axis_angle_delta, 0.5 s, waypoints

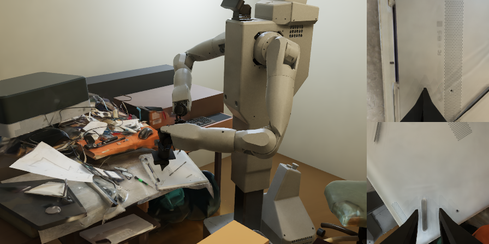R 381 -114 39, 22 32 -92, 84 -54 2, 27. L 520 70 38, -1 -35 -94, -100 3 0, 0. Camera 993 1710 896, -31 -89 -34, -94 33 0

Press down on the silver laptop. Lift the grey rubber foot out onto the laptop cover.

right position: -0.7 0.2 -1.3; rotation: 0.07 0.96 0.27 1.2; gripper: 0.2
left position: 0.1 -0.1 -1.3; rotation: 0.12 0.97 -0.20 0.2
